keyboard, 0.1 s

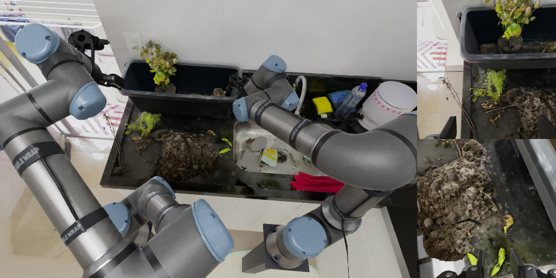R 100 805 640, -45 89 -2, 31 18 93, 32. L -323 550 555, 2 86 50, 100 3 -9, 87. Camera 993, 1 84 54, 100 -1 0

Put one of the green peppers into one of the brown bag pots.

R> d2 f14 s7 i1 q4 j1
